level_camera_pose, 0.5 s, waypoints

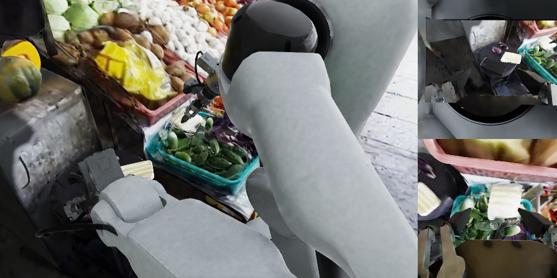R -71 694 920, -49 83 27, 49 0 87, 98. L -240 548 457, -46 61 64, 82 2 57, 98. Camera 687, 0 66 75, 100 0 0
R482673480451583527549500587098 L440637364454561564582502557098

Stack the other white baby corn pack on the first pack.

R484676489455582535561500579098 L440637364454561564582501557098
